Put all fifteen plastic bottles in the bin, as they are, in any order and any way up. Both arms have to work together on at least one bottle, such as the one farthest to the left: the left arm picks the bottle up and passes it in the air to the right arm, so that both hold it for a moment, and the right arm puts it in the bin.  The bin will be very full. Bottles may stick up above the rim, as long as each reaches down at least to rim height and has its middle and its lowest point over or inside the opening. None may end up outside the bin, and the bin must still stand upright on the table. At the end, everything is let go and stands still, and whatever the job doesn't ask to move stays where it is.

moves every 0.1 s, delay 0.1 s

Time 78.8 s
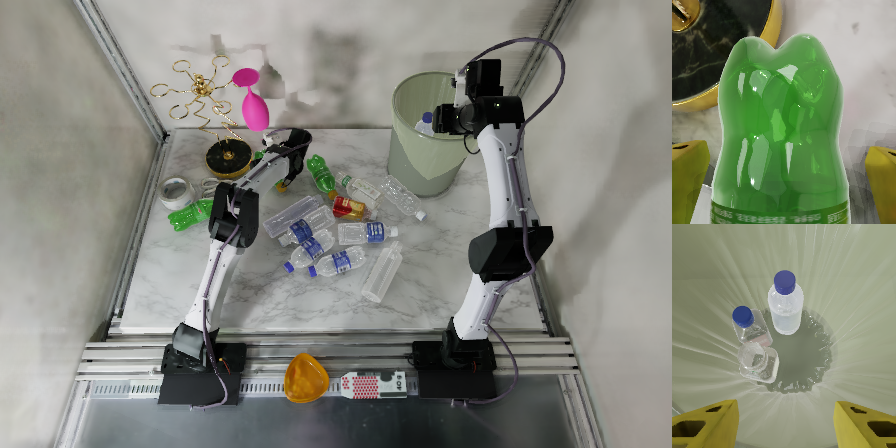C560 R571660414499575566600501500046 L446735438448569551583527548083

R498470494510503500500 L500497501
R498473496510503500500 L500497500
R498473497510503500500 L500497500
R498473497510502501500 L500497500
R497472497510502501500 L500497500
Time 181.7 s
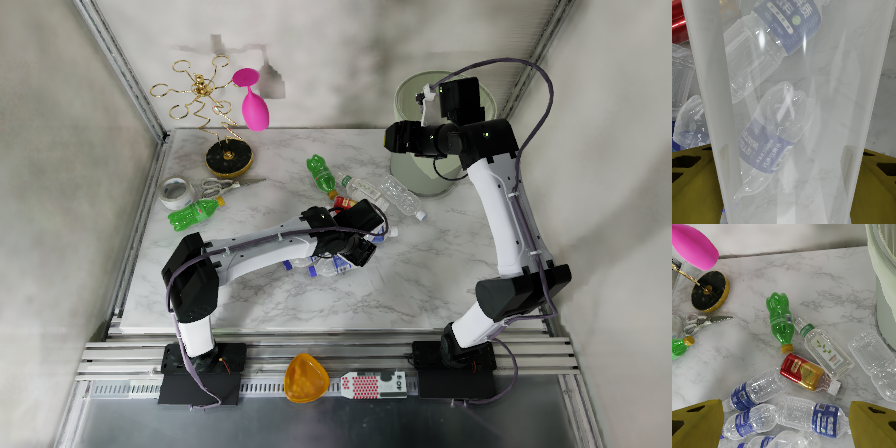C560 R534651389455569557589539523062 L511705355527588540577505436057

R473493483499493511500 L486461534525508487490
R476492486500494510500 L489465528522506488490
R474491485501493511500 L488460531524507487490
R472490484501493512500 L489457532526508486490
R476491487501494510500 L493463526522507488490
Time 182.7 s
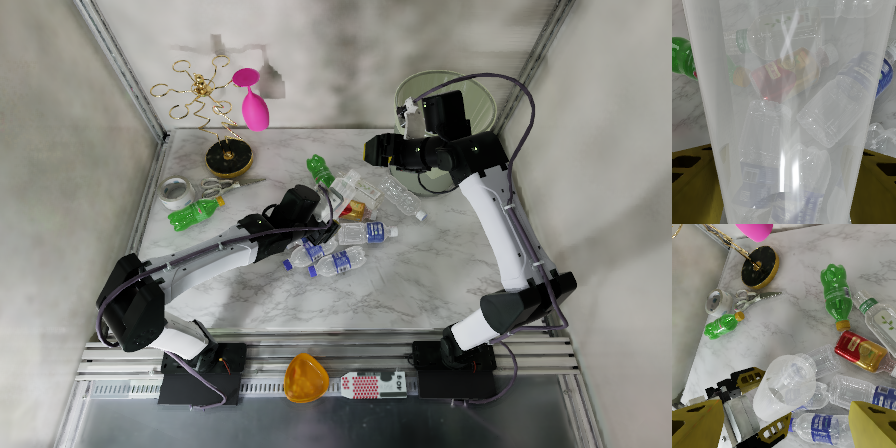C560 R521651379439564547579553530062 L496696371545564562571517431057

R488491494502497506500 L505460514519508489490
R489492495502497506500 L505462512518507490490
R489492495502497506500 L504463510517506491490
R491493496502497505500 L505466508515505491490
R492493496503497504500 L504467508514505492490
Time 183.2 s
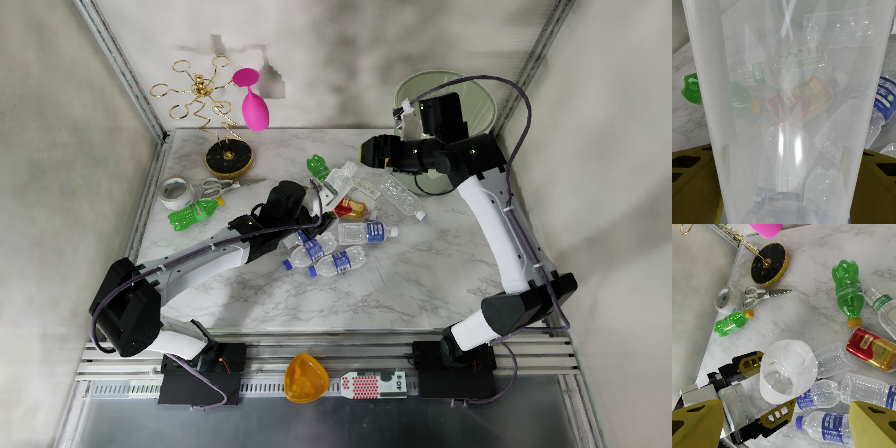C560 R519651378437563546577556530062 L495691375551555566568522430057

R493492497503498504500 L502467508514504492490
R493493497503498504500 L501467508514504492490
R493493497503498504500 L502469506513504492490
R493493497503498504500 L504470505512503492490
R494493498503498503500 L505472503510503493490
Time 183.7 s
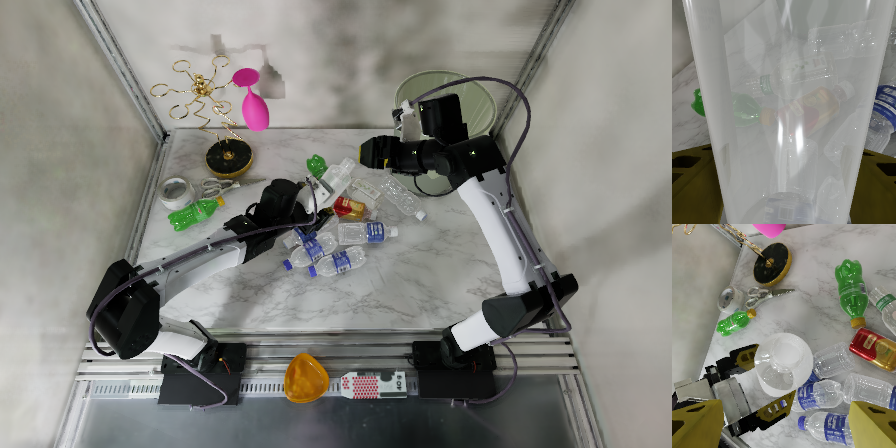C560 R519650377436562546576556531062 L494689377554550568566524429057

R496494499502499502500 L505472502510503493490
R498497500 L505473502509502494490
L504473502509502494490
L504475503508501494490
L504482503506501495490
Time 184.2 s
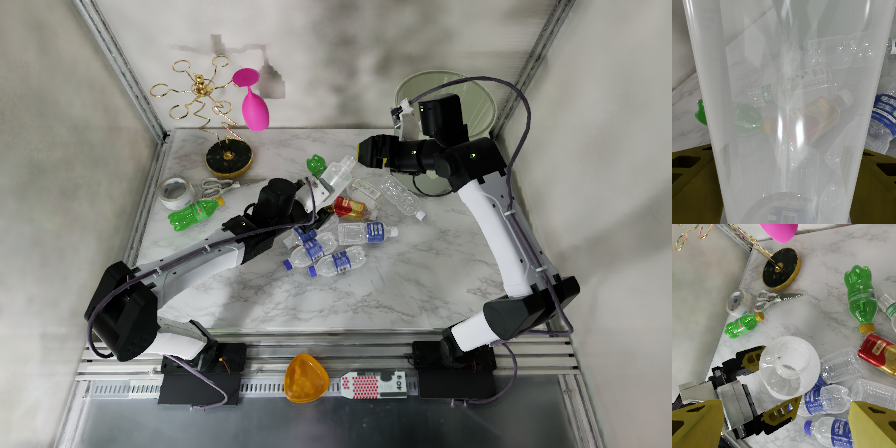C560 R517648377434559546575558534062 L494685377557545569566526429057

L503490503504501497490
L501496501
hold
hold
L499502500
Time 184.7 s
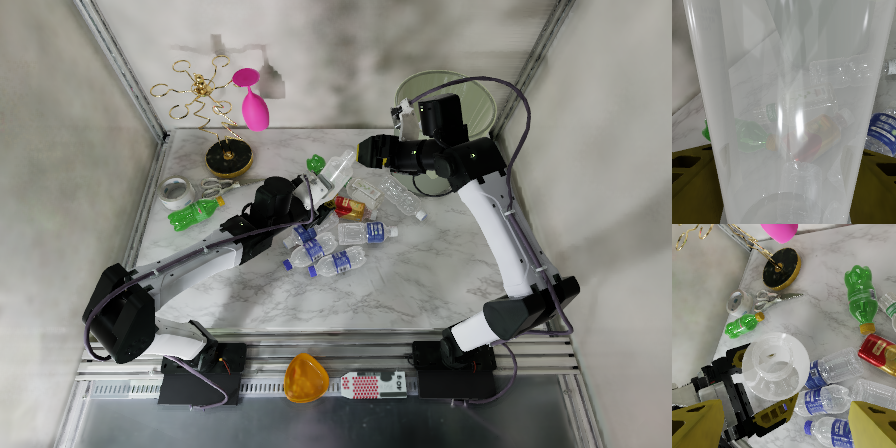C560 R517648377434559546575558534062 L495682378559540570566527430057

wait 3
R491507505
R484512508
R480515512
R486515516
R489516520500503499500
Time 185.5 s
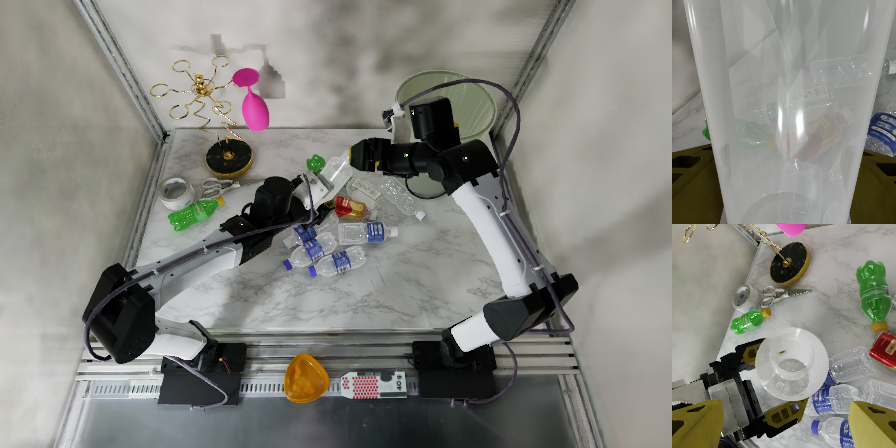C560 R512649376432558544573558536062 L495682378559540570566527430057

R490517520499503499500
R490517518499503499500
R490516517499503498500
R491516516499503498500
R492515516499503498500
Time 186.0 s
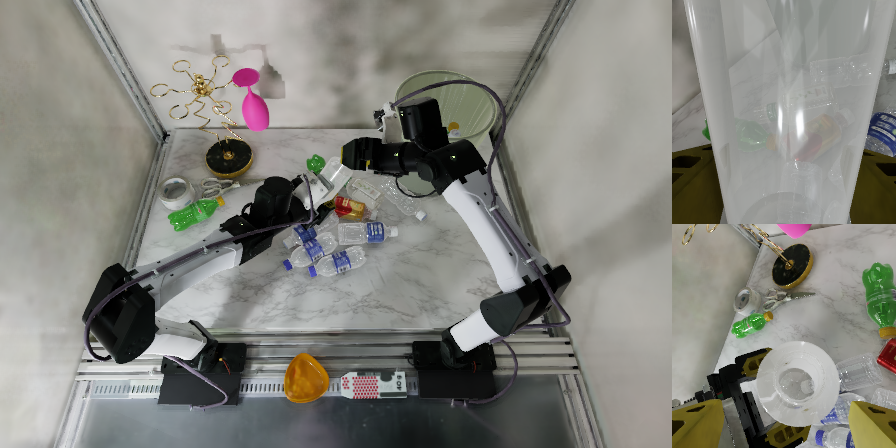C560 R509652378431557544572559536062 L495682378559540570566527430057

R493515516499503498500
R494515516500503498500
R495514514500503498500
R497513513499503498500
R498513512499503498500
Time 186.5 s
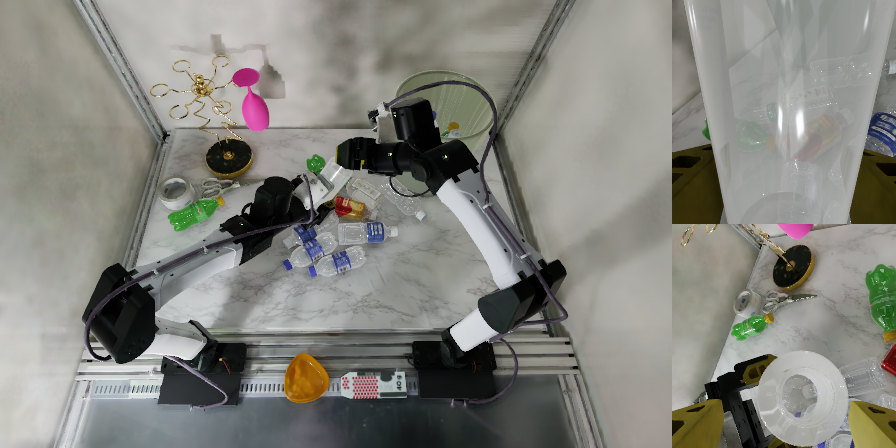C560 R506653380431557545572559536062 L495682378559540570566527430057

R499512512499503498500
R499512512499503497500
R499512511499502497500
R500511510499502498500
R500505506
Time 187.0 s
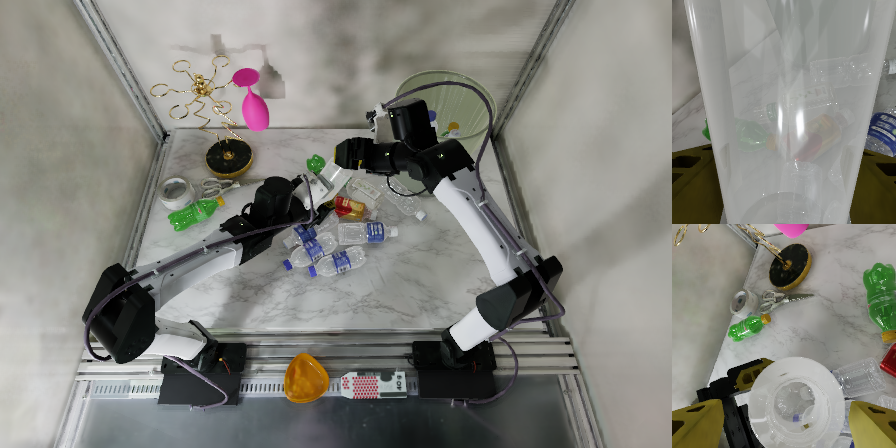C560 R506655381432559545573559534062 L495682378559540570566527430057

R501500503
hold
hold
R501500500500500500460
R501500500500500500460
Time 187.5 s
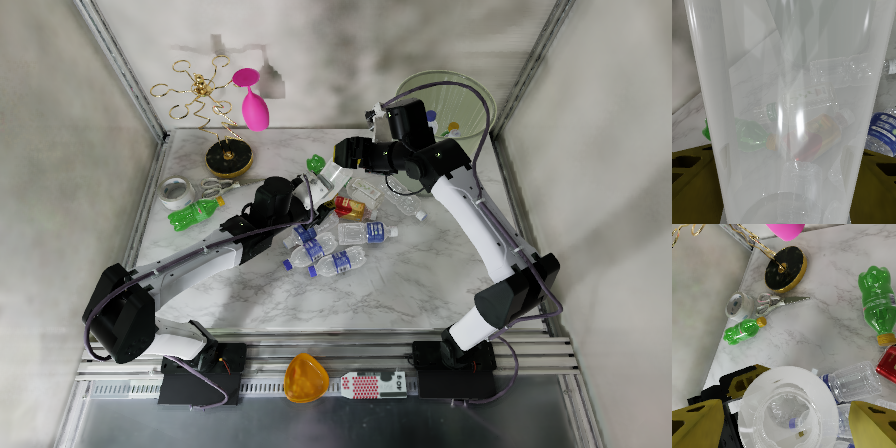C560 R506656383433559546574558534053 L495682378559540570566527430057

R501500500500500500477
R501500499500500500494
R501500499500500500494
R501500499500500500494
R501500499500500500504
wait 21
L501499500500499500528
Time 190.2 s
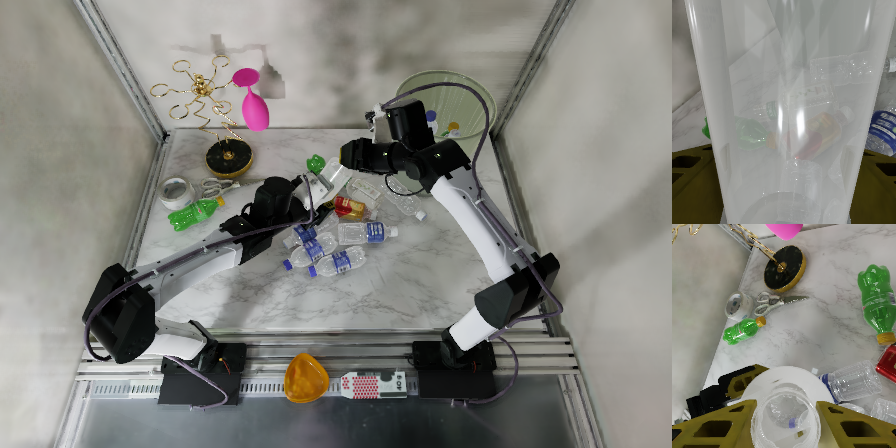C560 R506657383433559546574558533027 L495683378558541570566526430057

L500499500500499500528
L500499501500499500519
hold
hold
hold
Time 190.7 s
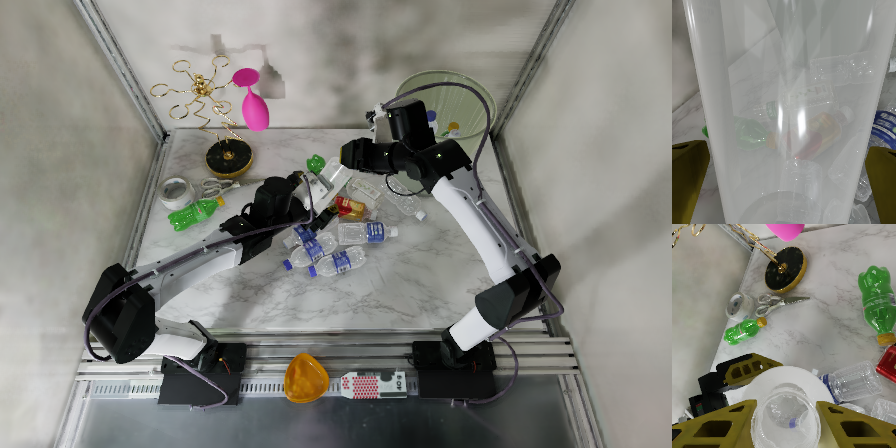C560 R506656382433558546574558534027 L495682378558541570566526430084

L494500494499500501500
L488501487497500502500
R509498503501503495500 L479500476496500504500
R518495506504506491500 L471503468494501506500
R518494506504506491500 L476509473494501507500
R524481510508508490500 L473517479492501510500
R530472513510510489500 L469525485490500513500
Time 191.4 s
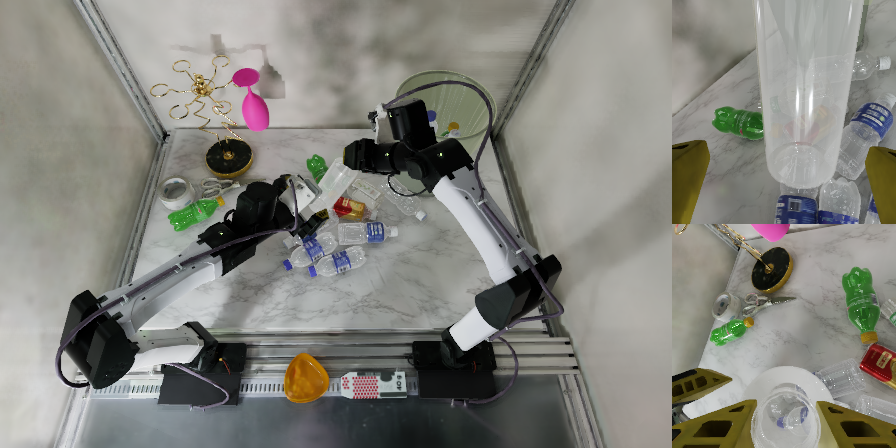C560 R509656383439562549579552532027 L488676370558541570566527430084

R531469514511510489500 L468527487489500513500
R533469515512511489500 L469525490489501513500
R534473515511511488500 L471523492490502513500
R533474515510511488500 L473520495490502512500
R533470517511511488500 L474514497491501511500
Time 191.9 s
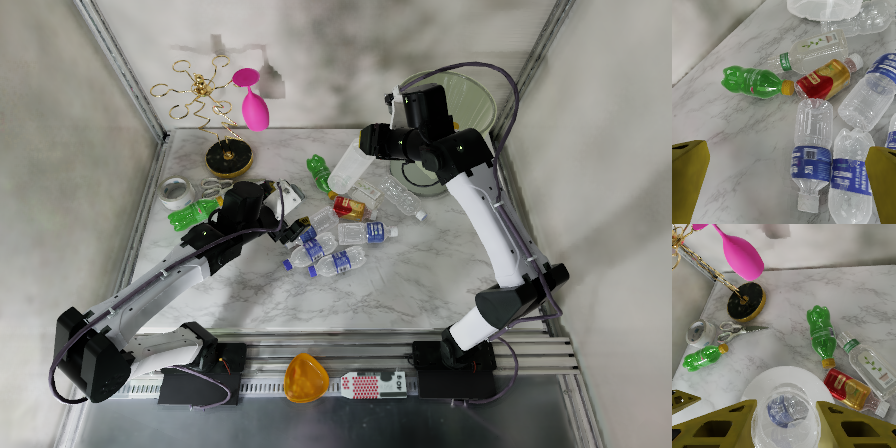C560 R519644387451560564587539530027 L476683369550554568565529429084

R533471520511512488500 L475509499492501510500
R531477522509511488500 L477509500493501510500
R531481525509511488500 L477513501492502511500
R532481525509511488500 L477516501491502511500
R531481525509510489500 L477518502490501511500
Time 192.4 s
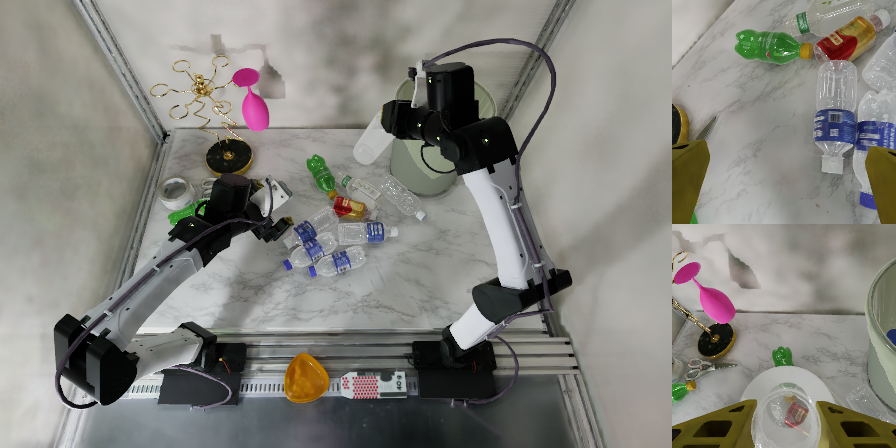C560 R532629392467551579594524523027 L465684371540564566563532430084

R532478527509510489500 L477520503489501511500
R532478529510510490500 L478521503489501511500
R532480530510509490500 L477520503489501511500
R534487533508509490500 L477520503489501511500
R535487537508508491500 L477519504489501511500
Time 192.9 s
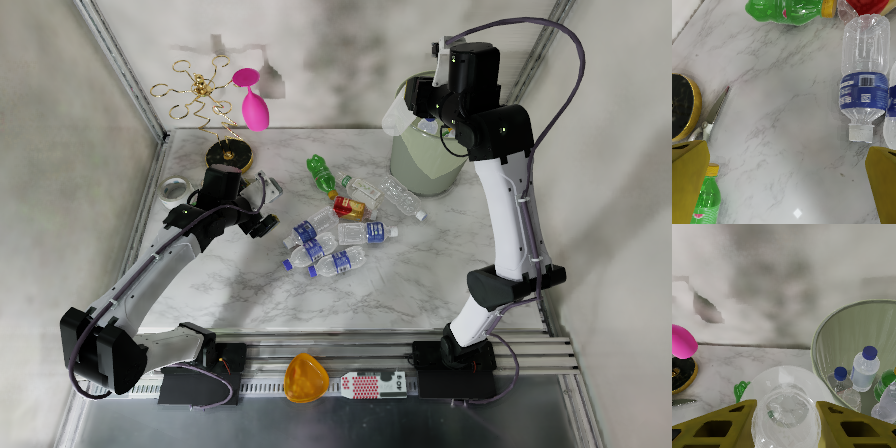C560 R543620399480543588598513516027 L457688374531572562562534429084

R535489540508508491500 L476520504489501511500
R524495531506505493500 L483517501490501508500
R521505530503504494500 L482517500490500508500
R521511532501503495500 L481517501490500509500
R526518540500504496500 L476518504489499510500
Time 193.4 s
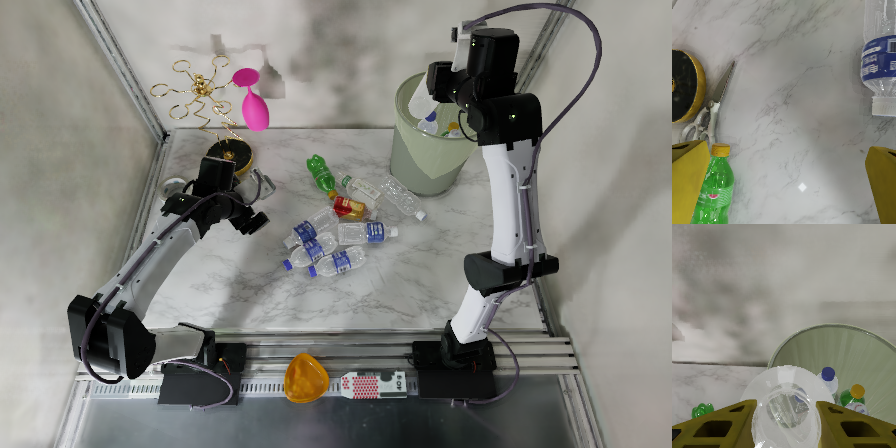C560 R555617407491540591600503509027 L450692376524579557559534427084

R519519537499503497500 L479517502490499509500
R514524534497501498500 L479518501490499509500
R510528530495500498500 L478518501490499509500
R513535530493500499500 L475519503489499510500
R512534528494500499500 L478518502490499509500
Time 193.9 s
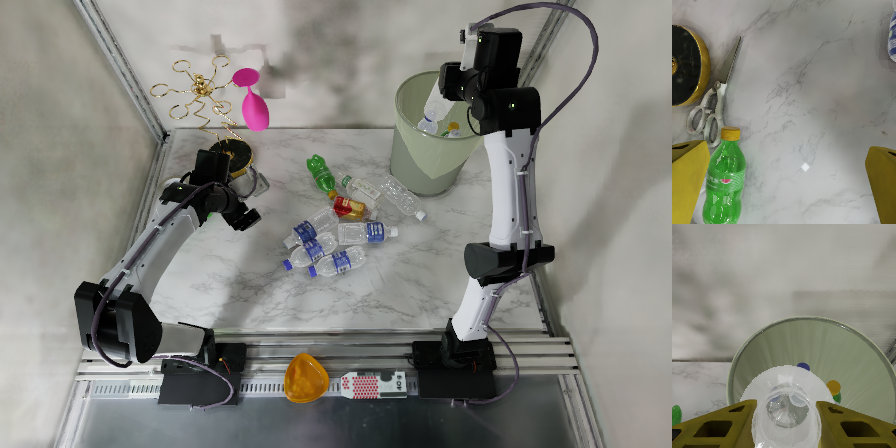C560 R564627416499547588600498502027 L442695380515584552558535426084

R510540526491500499500 L478518500489499509500
R508544525489499499500 L477518500489499509500
R509549525487500500500 L474520502488499510500
R508544521488500500500 L478519500489499509500
R508545515487500501500 L477520499488499510500
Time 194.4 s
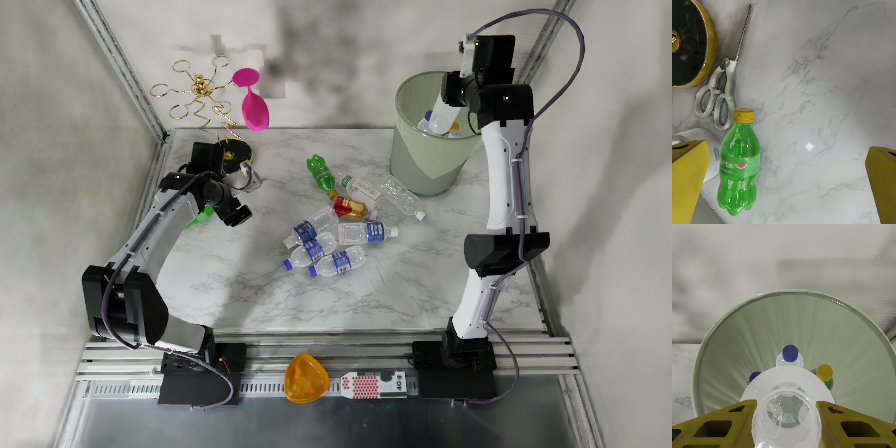C560 R569639421501557582600497501027 L435698383507588548557535426084

R507544512486499501500 L474520499487499510500
R507546511485500501500 L471520500487498510500
R506554515484500501500 L470522500486498511500
R503558517484500502500 L471523498485499511500
R502557518485500502500 L471523498485499511500
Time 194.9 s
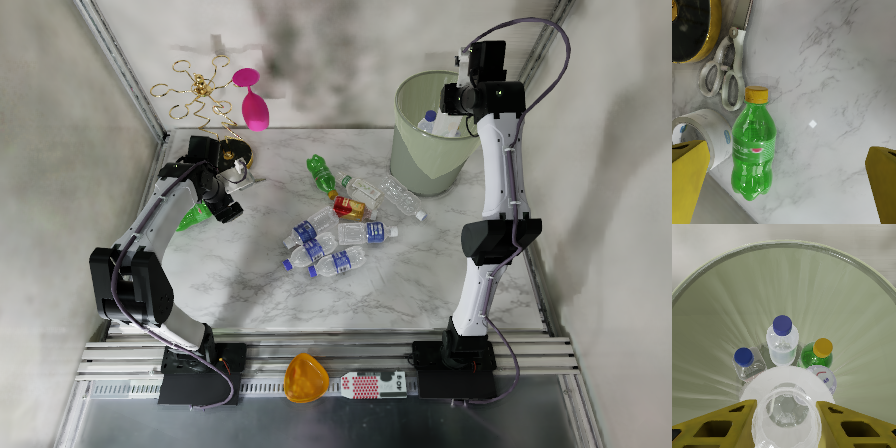C560 R572654424502569572600497500027 L427702387497591541556536425084

R502554521487500502500 L470523497485499511500
R503552523490500502500 L470523496485499511500
R503551524491500502500 L471522496485499511500
R503542521493500502500 L476519494486499509500
R502543519492500503500 L478519493486499509500
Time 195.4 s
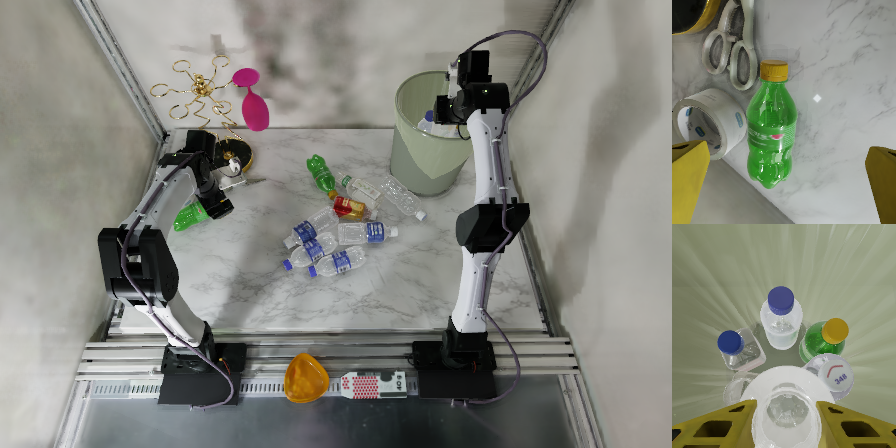C560 R573670430502578562600497500027 L418707391486593533554535423084

R501541514492500503500 L479518492487499508500
R501538509492500503500 L479518492487499507500
R501536506492501502500 L480518491487499507500
R500537506492501502500 L482517491488500506500
R500535505492501502500 L487515489488500505500
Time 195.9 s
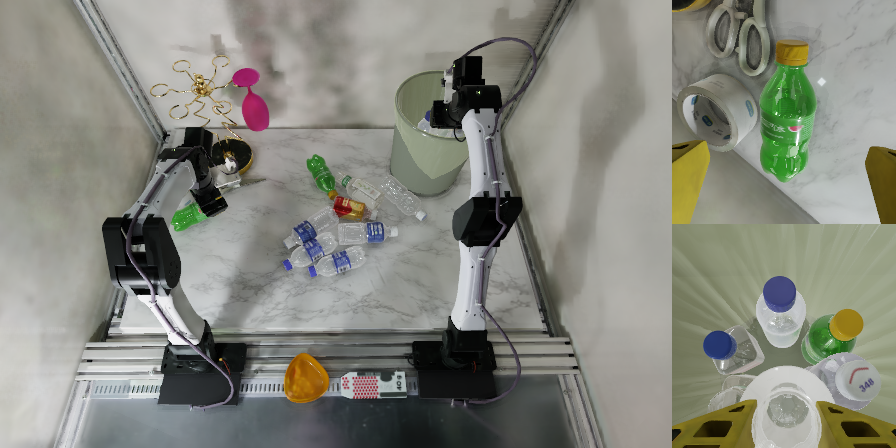C560 R573679434502581558600498500027 L412709393479593529552536423084

R500536504492501502500 L489515488489500504500
R500535502491501502500 L489514489489500503500
R500535502491501502500 L489514489489500503500
R500534501491501502500 L489515490489499503500
R500532500491501502500 L489515489489499503500
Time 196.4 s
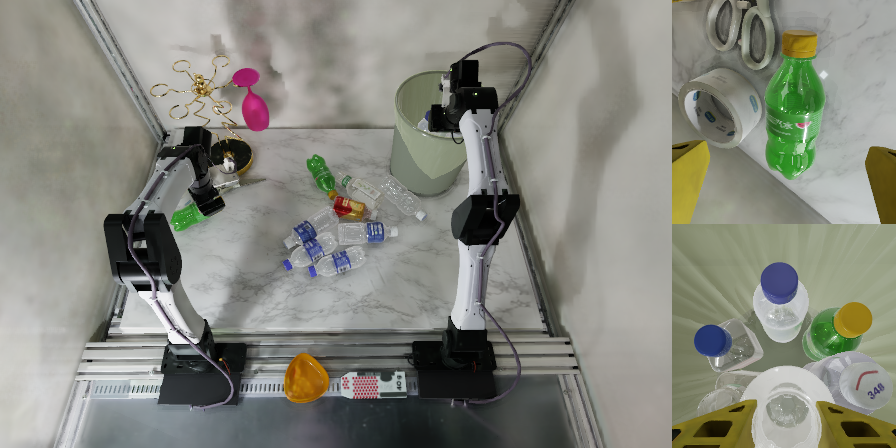C560 R573683434502583555600498500027 L410710394477593528551536422084

R500530500492501502500 L490516489488499503500
R500527500493501502500 L491515488489500503500
R500525501494501502500 L492514487489500503500
R500525500494501502500 L493513486490500502500
R500524500494501502500 L493513486490500502500
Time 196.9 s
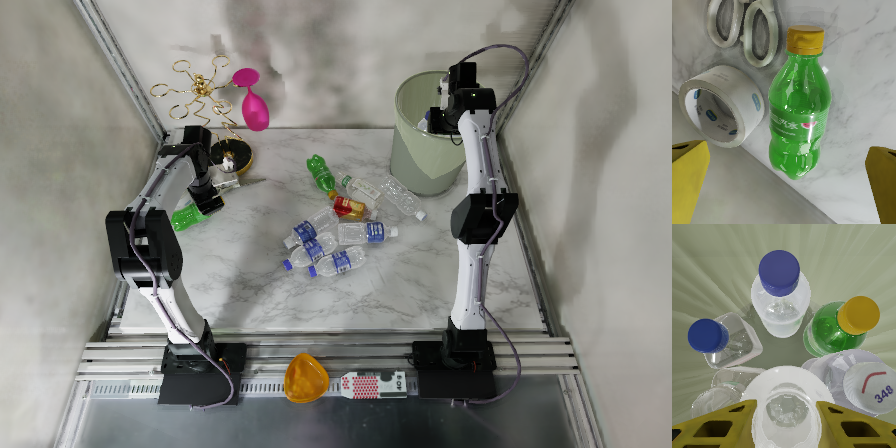C560 R573686434502585553600498500027 L409711395475593526551536422084

R500522501494501502500 L494513486490500502500
R500518502496501502500 L494513486490500502500
R500517502496501502500 L495512487491500501500
R500512500497501502500 L497508490493500501500
R500508500498501502500 L498503494496500500500
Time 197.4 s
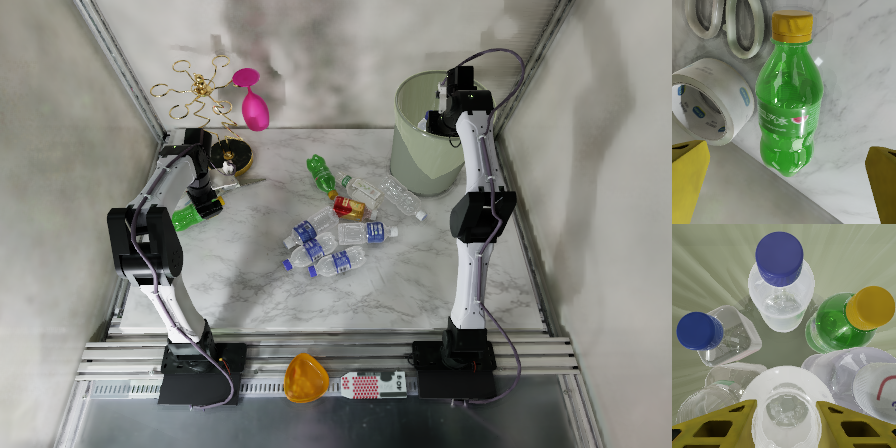C560 R573690434501587550600499500027 L408714392474594520551531420084

R500504499 L500500498
R500503499
R499502499
R500502499
R500502499
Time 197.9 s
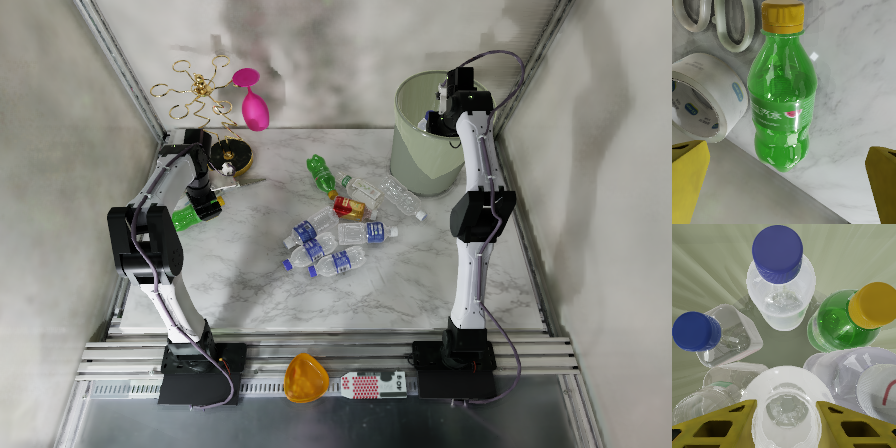C560 R573691434500587549600500499027 L407714391473595518551529419084

hold
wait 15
R500500500500500500514 L500500500500499502488
R500500500500500500514 L500501500499499503488
R500500500500500500510 L502502502498498505494
L502503502496498507500
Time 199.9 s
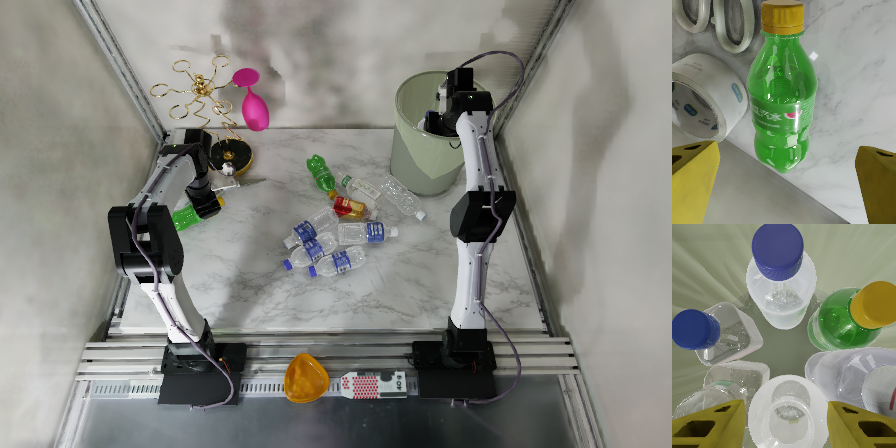C560 R573692434500587549600500499040 L407714391473595517551529419072

L501508502496498509500
L500513500495498509500
R500490504504500500500 L496519499496498508500
R500480508507500500500 L493521501497498506500
R500465510512500500500 L491521502499498505500
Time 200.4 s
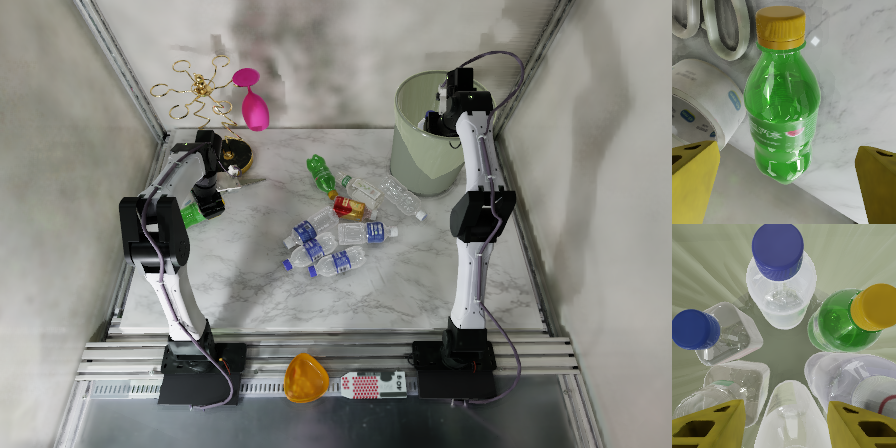C560 R573692434500587549600500499040 L407720393466593511549528417072

R500450512517500500500 L491522502501498504500
R500450511517500500500 L492519502501499503500
R500438504519501500500 L491520501501499503500
R500426496521501500500 L489520502501499503500
R500429494520501500500 L491517501501500503500
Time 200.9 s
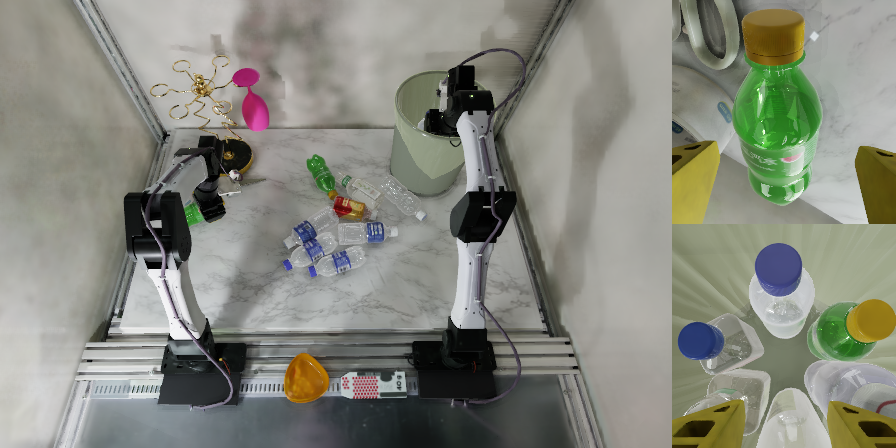C560 R573689435500585552600500499040 L406725394466593511550528418072

R499426494520501500500 L492516500
R498430489519502500500 L492516500
R496435479516502500500 L491519500
R496436474515502499500 L490520500
R496433475517502499500 L491518499
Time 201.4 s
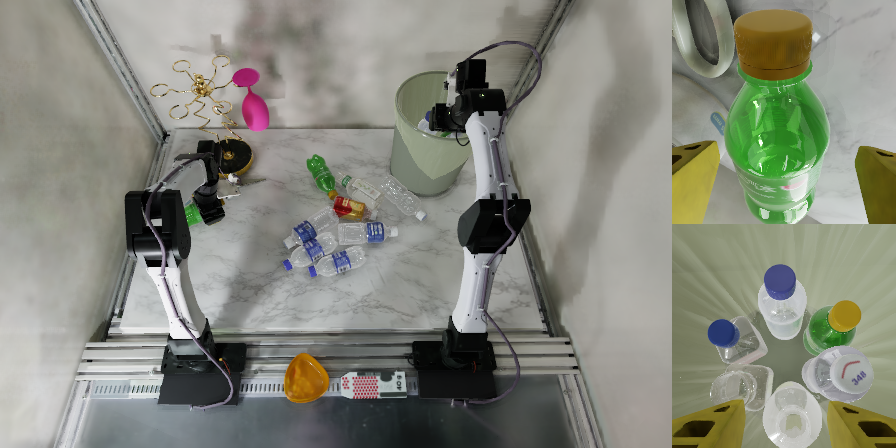C560 R573676429500581559600501498040 L404730394465593511550529418072

R495438477517502499500 L493514499499500503500
R494447480515501499500 L495511498
R494452486514501499500 L495510498
R495456490513502499500 L495508498
R496461494512502499500 L495507498
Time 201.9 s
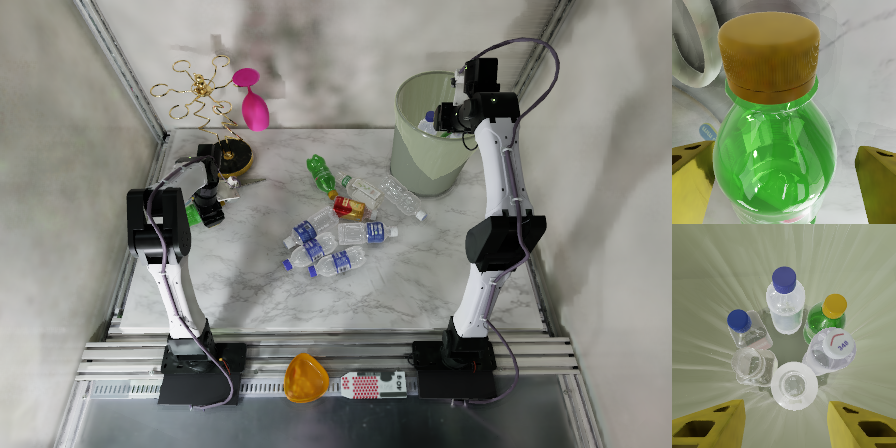C560 R572665420500577564600502498040 L403733395465593511550528418072

R497462493512502498500 L496506497
R497462491512501498500 L496506497
R497461490512501498500 L496506496
R497458490513501498500 L496506496
R497458491513501498500 L496506496
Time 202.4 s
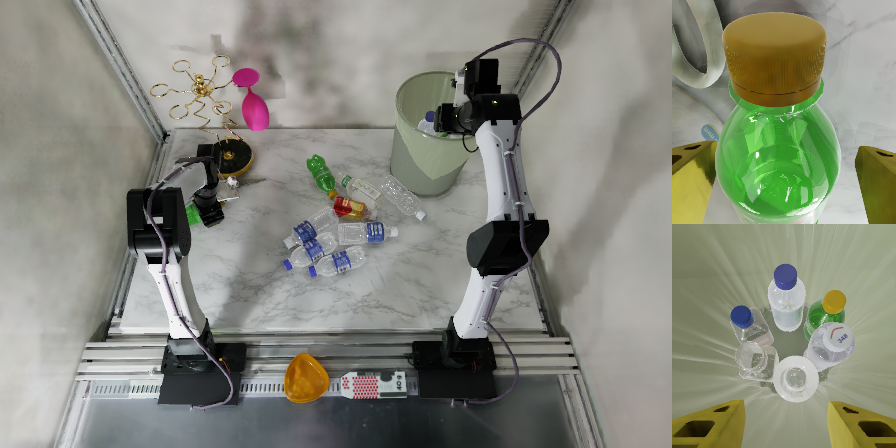C560 R572664417500577564600502498040 L402734395465593511550529418072

R497461491512502499500 L497503498
R498463494512502499500 L498502500
R498466495511502499500
R498467496511501498500
R498468497511501498500
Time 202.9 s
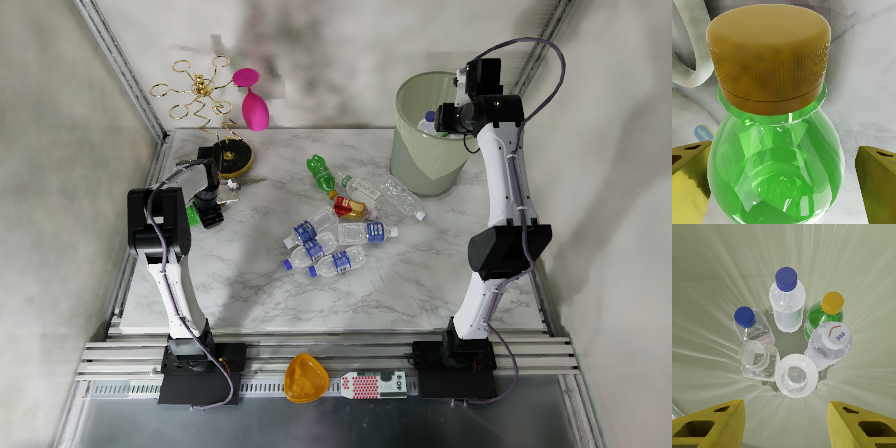C560 R571662416500576565600502498040 L401735394463592511549529418072

R498468497511501498500
R498467497511501498500
R499468498511501499500
R500477500508501500500
R501489502505501500500
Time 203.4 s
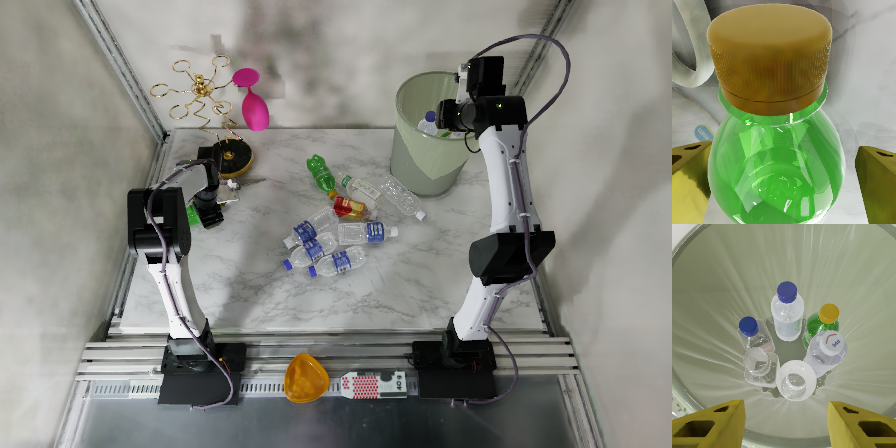C560 R571655414501571571600500498040 L401735394463592511549529418072

R500500504
R500503503
R499504501
R499505501
R499505501
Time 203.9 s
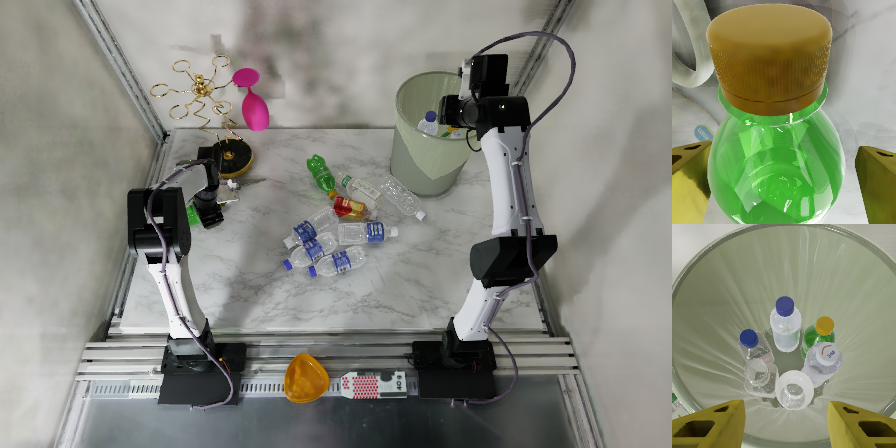C560 R571652415502568573600500497040 L401735394463592511549529418072

R499505501
R500504501
R500504501
R500503501
R500503501
R500502501
R500502501
R500502501
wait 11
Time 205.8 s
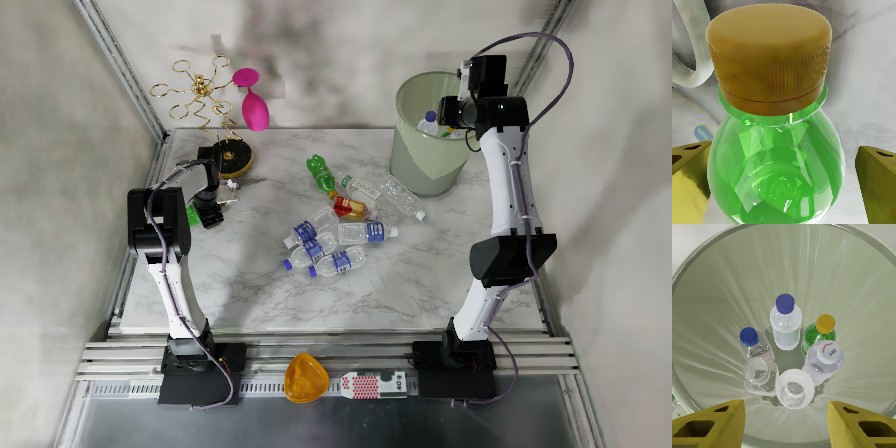C560 R571653415502569573600500497040 L401735394463592511549529418072

hold
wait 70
R492496500502494501522 L500499500500500500475
R485492500505488501522 L500499500500500500475
R477490495508482502512 L500499500500500500486
R472488490511478503500 L500499500500500500490
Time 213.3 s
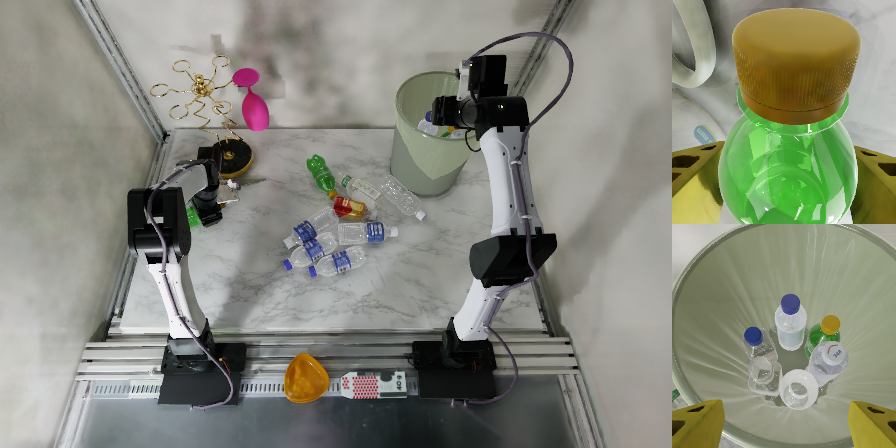C560 R569654415498568573600501501061 L401735394463592511549529418058

R469485484513475503500 L500499500500500500490
R468477482516474504500 L500499501501500500490
R467476482517474504500 L503488493497500500490
R468480481516474504500 L506476484494499499490
R472484483515477504500 L512463483495500499490
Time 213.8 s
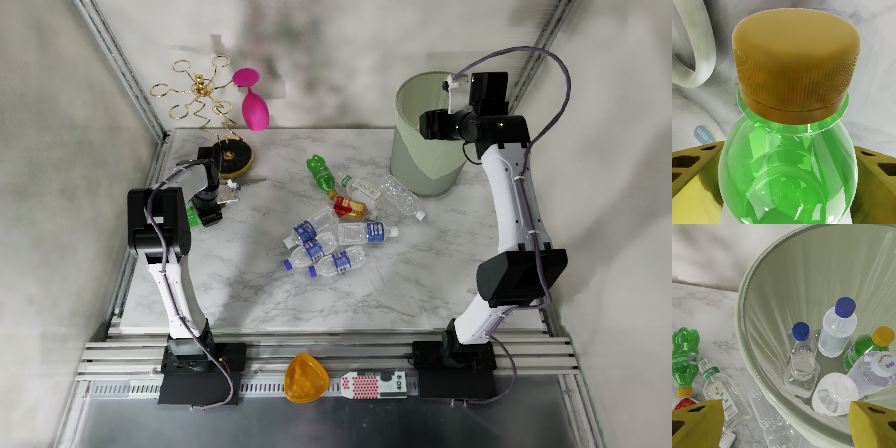C560 R559654409476563574596505527061 L401735394463592510549528418058

R475486485514479503500 L518451486497501498490
R478486486513481503500 L522441490
R484485489511486502500 L520445493503501498490
R485486488511486502500 L526450493503503496490
R485488487511486503500 L531456491503505493490
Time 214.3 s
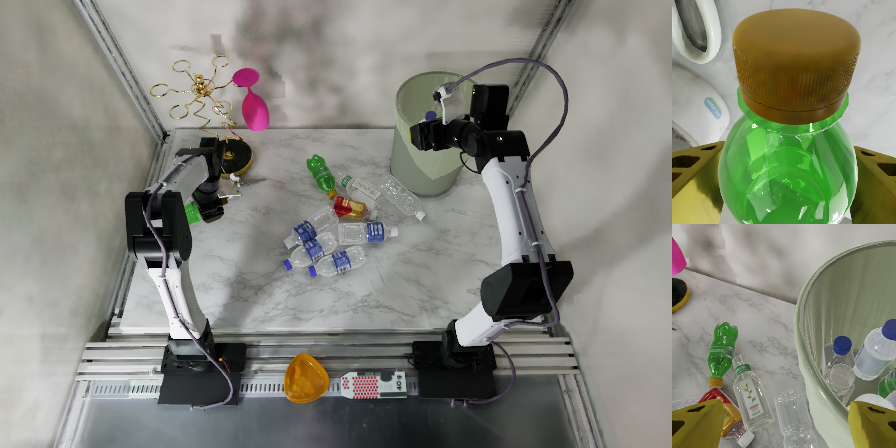C560 R551654405458555572588506547061 L406724391465593507548525416058

R483490484511485503500 L538456493503507492490
R486489486510487502500 L534459494504506492490
R485488486511486502500 L536458495505507491490
R484488485512486503500 L538459493505507490490
R483491483511485503500 L543457493505509489490
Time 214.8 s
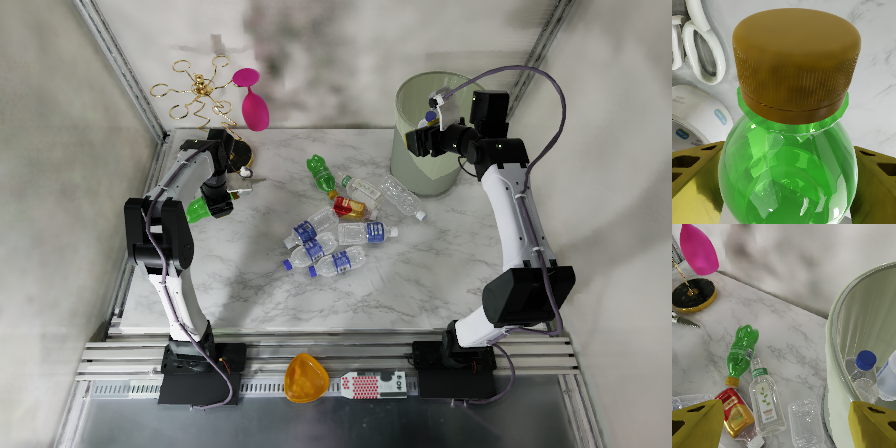C560 R546654401446549568580506559061 L419715390474596512542522412058

R486489485510487503500 L537461494505508491490
R485488485511486503500 L537461494505508490490
R484490483511486503500 L538461492504508490490
R483492481511484503500 L544459492504510489490
R485491483511487502500 L538461492505509490490
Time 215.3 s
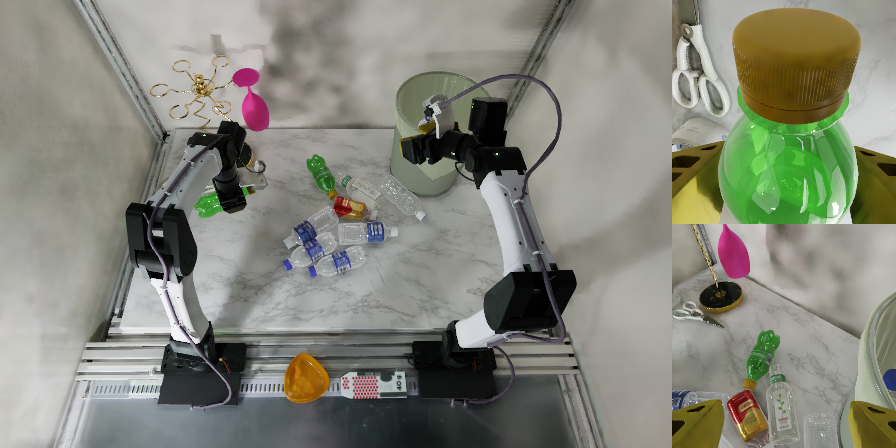C560 R542655398437544563572505569061 L431708390485598516536521409058

R485490483511486503500 L538461491505509489490
R484491482511485503500 L538460490505509489490
R482491480511484503500 L544457492506511488490
R484492482510486503500 L539461492505510489490
R483492481510486503500 L539462490505510489490
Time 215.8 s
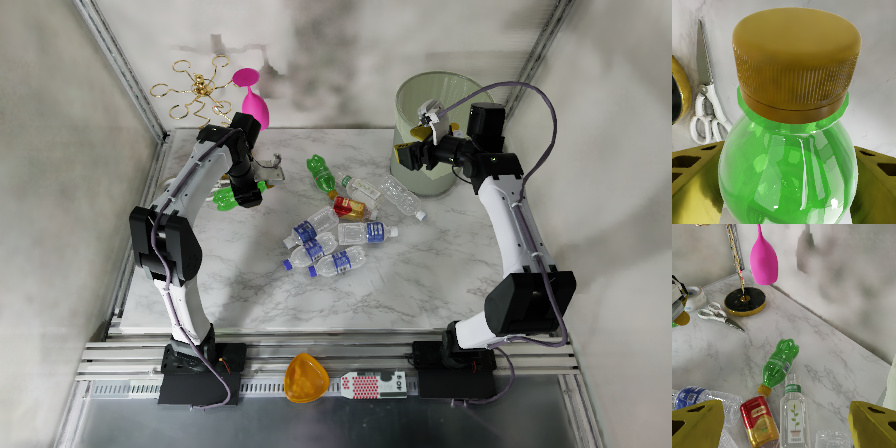C560 R538655395427538557563502578061 L446700390498598521528520406058

R483492480511485503500 L538462490505510489490
R481493478511484503500 L543459490505512488490
R482493479510485503500 L537463491505511489490
R481493478510485503500 L538465490504511489490
R480493477511484504500 L539469489503511489490
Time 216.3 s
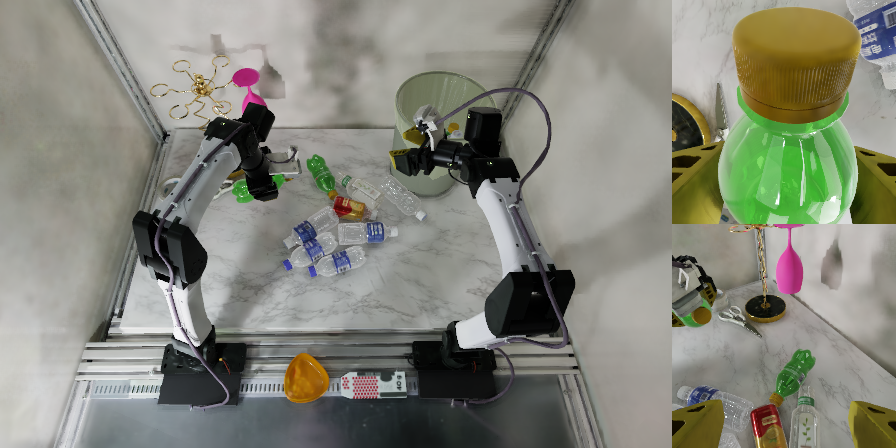C560 R534655392420533550553499585061 L460691390512596525520522405058

R478495475511482504500 L545467490504513488490
R482494477510485504500 L538474491503511490490
R482493477511484504500 L538478491502512490490
R481495477510484504500 L540479492501512490490
R479496475511482504500 L546476492502513489490
